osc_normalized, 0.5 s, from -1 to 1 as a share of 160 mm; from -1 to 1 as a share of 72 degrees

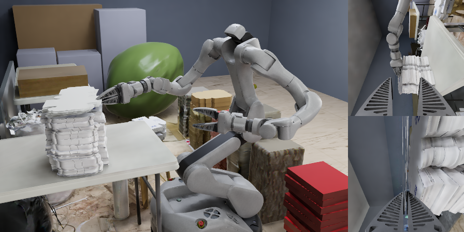R 746 56 306, 91 41 -6, -7 1 -100, 7. L 339 263 239, 72 -70 0, 0 0 -100, 69. Camera 965 1687 814, -32 -88 -34, -94 34 0

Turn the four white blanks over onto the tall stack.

[0.001, 0.002, 0.002, 0.000, 0.000, 0.000, 0.96, 0.000, 0.000, 0.000, 0.000, 0.000, 0.000, -0.17]
